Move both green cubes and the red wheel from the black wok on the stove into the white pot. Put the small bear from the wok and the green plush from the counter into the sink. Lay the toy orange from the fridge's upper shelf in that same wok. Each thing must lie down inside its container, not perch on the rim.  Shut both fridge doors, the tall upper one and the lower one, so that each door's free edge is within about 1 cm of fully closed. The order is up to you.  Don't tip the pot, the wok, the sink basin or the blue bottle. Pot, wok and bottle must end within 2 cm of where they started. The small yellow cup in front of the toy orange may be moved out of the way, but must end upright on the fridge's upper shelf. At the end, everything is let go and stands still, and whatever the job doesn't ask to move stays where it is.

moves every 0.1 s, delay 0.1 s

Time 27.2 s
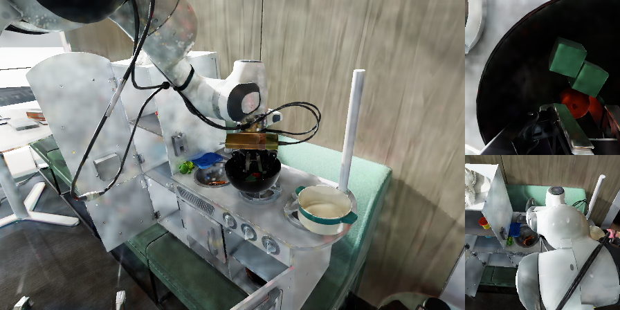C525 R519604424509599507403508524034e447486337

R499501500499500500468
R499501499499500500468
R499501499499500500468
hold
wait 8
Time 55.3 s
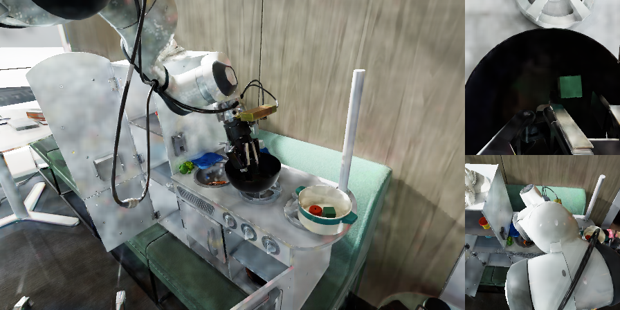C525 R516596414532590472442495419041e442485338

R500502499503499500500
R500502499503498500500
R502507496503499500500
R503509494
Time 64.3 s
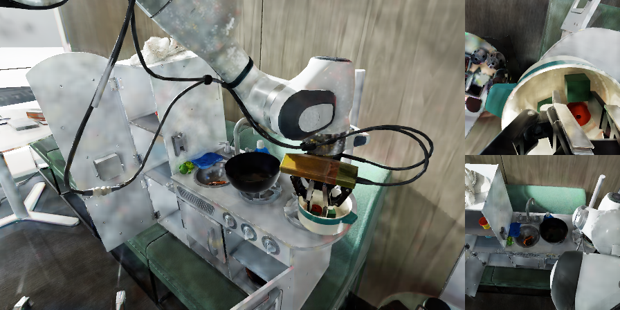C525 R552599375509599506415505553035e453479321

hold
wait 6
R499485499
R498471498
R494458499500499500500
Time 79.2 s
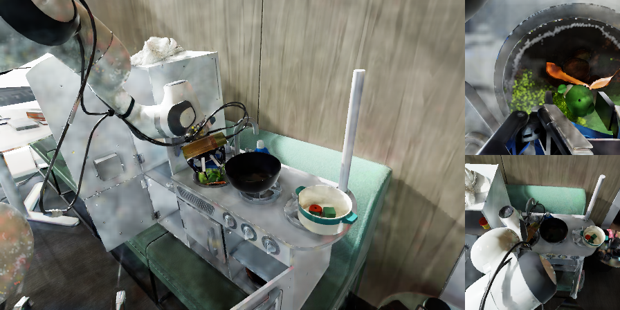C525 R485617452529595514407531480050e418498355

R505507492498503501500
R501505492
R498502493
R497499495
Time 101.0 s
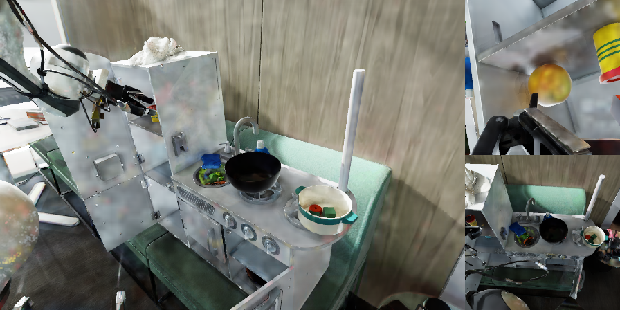C525 R434562474579546541470471591078e395485337

R516496504517520511500
R512495508513515508500
R511496510512514506500
R511497510512514506500
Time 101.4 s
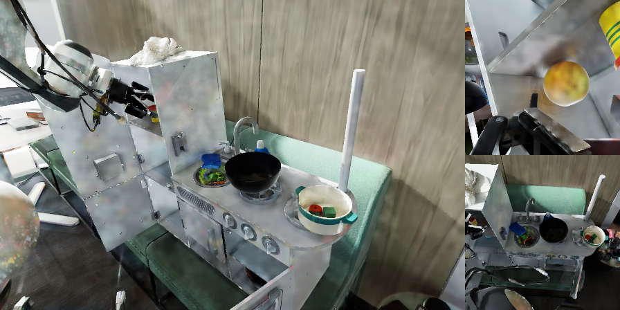C525 R438561472579551533489458590078e396485338

R511498511512514506500
R511499512512515506500
R512499512513515506500
R510499513511513504500
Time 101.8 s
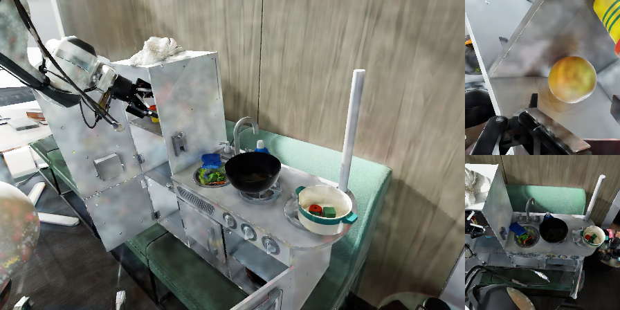C525 R441561471579555528503451587078e397486339

R507499513508509502500
R504499513506506500500
R502500512505505499500
R502500512504504499500
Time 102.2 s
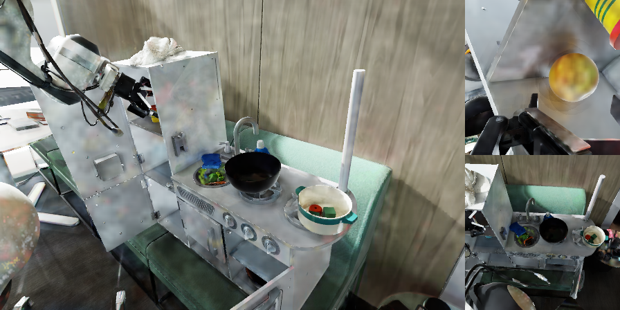C525 R442561471578557526511447584078e397487340

R502500511504504499500
R502499511503503499500
R501498510502502499500
R500497507
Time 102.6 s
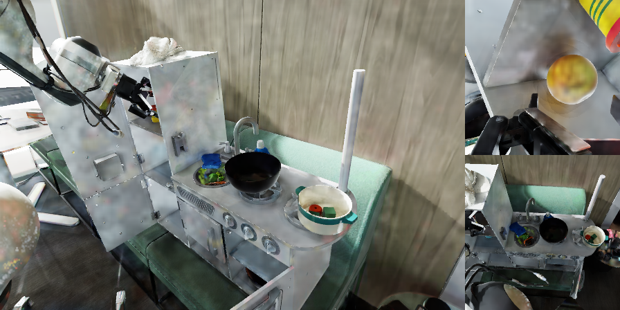C525 R443562473579556525513445582078e396488342

R499497504
R499497501
R499498498
R500499498
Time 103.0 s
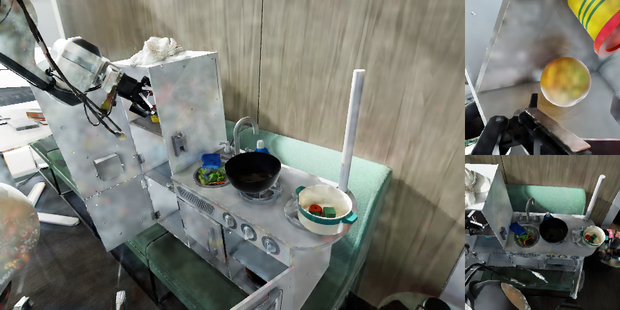C525 R443561475580555525513444582078e396490343

R500500497
R500500497
R500500497
R500500497
R500500497
R500500497
R500500497
R500500497
R500500497
R500500497
R499501498
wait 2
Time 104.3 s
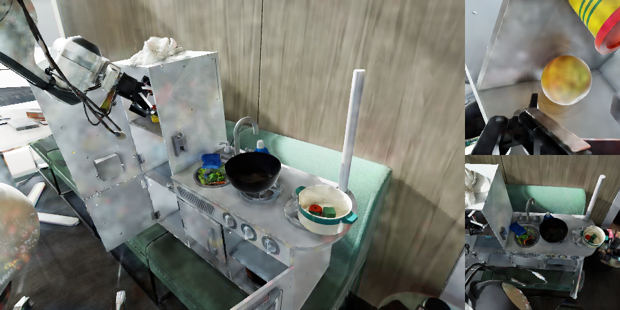C525 R443561474580555524514444582078e396490343

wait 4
R506504503500497500500
R511509505500496501500
R517513508500495501500
R522514510500496501500
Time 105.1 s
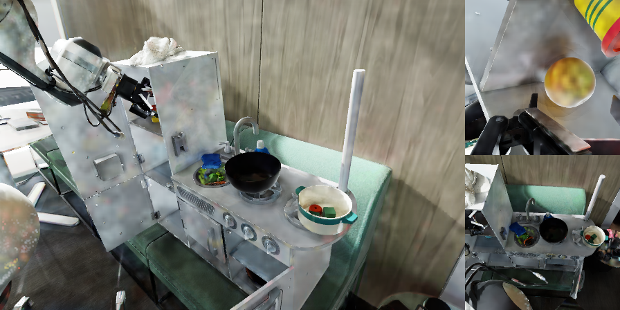C525 R443563474579556525514445582078e397489343

R519510510501497500500
R512506509
R505503509501497499500
R502502509501497498500
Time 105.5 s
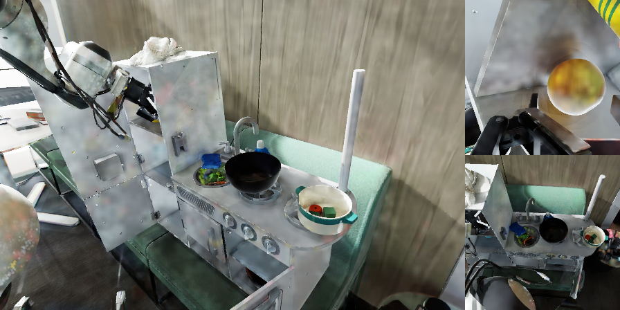C525 R448565474578557525514445582078e399489344

R502502509501497498500
R502502509501497498500
R503502508
R508504507
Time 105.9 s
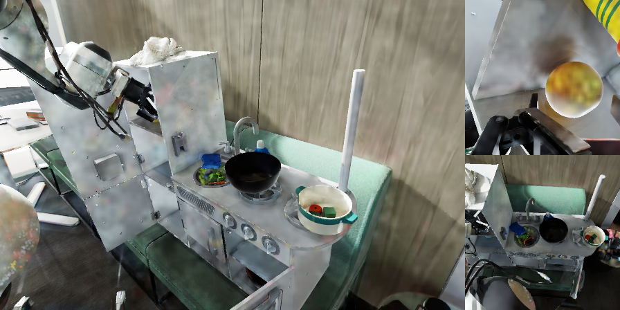C525 R448566475578557527512445583078e399490344

R511506507
R513506506
R510504505
R508502505
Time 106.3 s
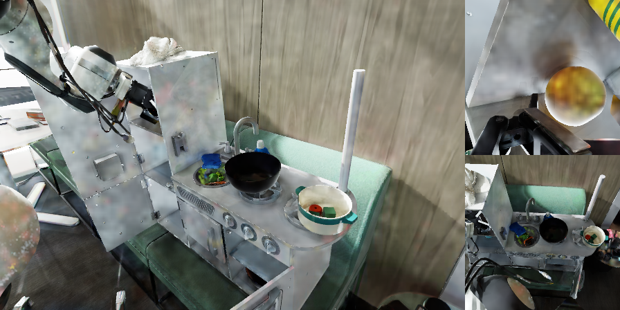C525 R450568476578557527511445583078e399491345

R507501506
R507502506
R509502507
R508502507
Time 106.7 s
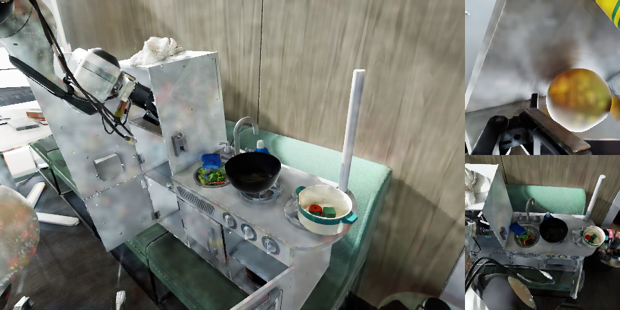C525 R452569476578557527511445583078e399491346

R506500506
R504498506
R502498505
R501498505
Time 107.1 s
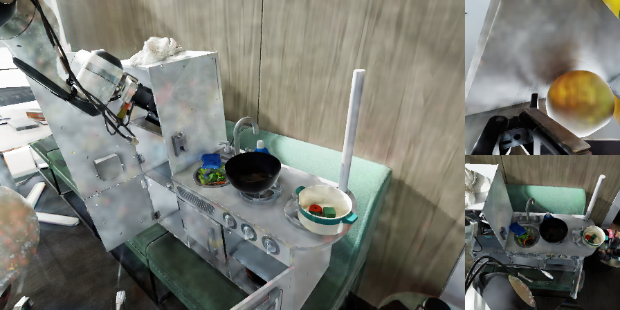C525 R453570477578557527511445583078e400492346

R501497505
R501497505
R501497504501501500460
R501498503500501500460
R501500501500501500460
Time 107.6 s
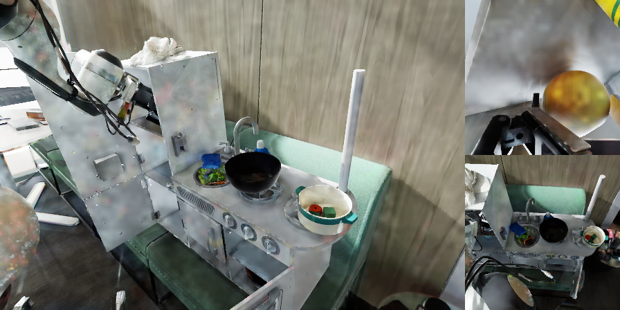C525 R454569478578556528510444582071e400492347

R500501500500501500460
R500501498500501501460
R500501498499501501460
R500501497499501501460
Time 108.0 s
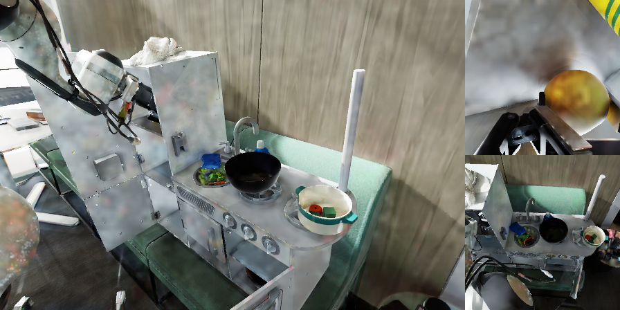C525 R454569479578556528510444582064e400493347

R500501497
R499501498
R499501497
R499501498
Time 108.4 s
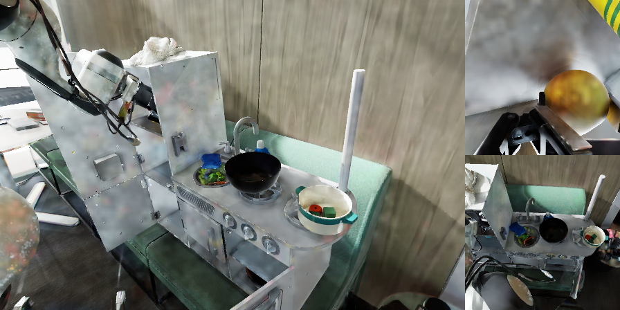C525 R454569479578556528511444582064e400493347

R499501498
R499501498
R499501498
R499501499
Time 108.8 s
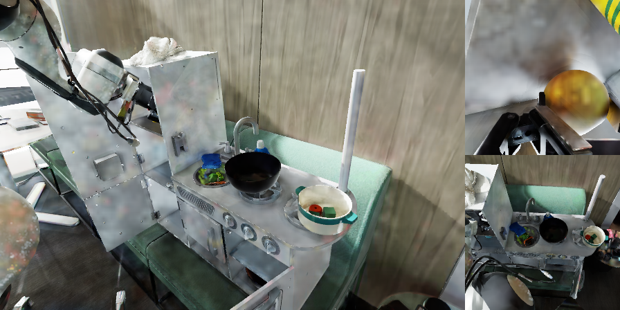C525 R454569478578556527511445582064e400493347

hold
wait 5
R488493497
R477485493
R467479488
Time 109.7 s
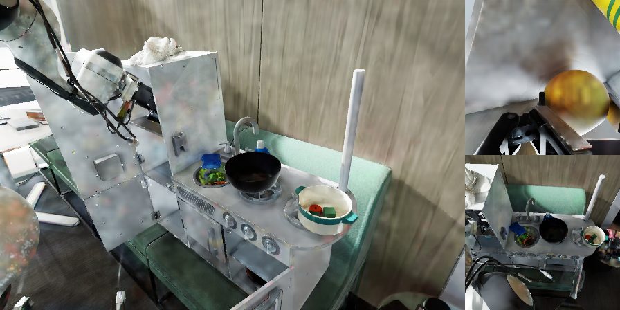C525 R453569478578556527511445583064e399493347

R461473483
R461474475
R464478468
R467484461501500503490
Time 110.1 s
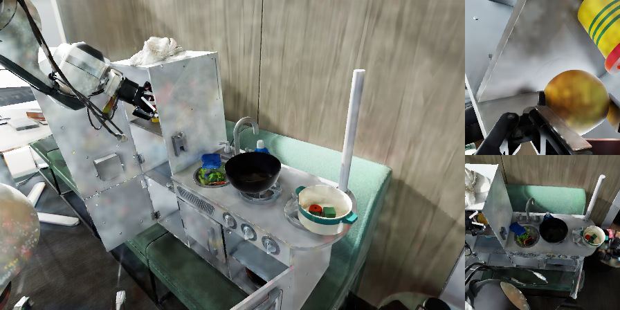C525 R441564475579556526510446584064e396490343

R470488458
R471489456501500502490
R472489456501500502490
R474489455501500502490
